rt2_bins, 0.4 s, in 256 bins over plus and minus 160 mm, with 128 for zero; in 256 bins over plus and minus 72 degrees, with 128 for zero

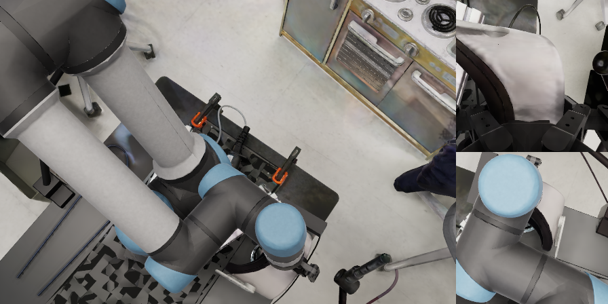R 290 15 147, 17 -6 -98, 93 -31 18, 64. Camera 188 -81 1073, -8 30 -95, 96 27 0

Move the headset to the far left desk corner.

0 145 147 131 128 128 129 182
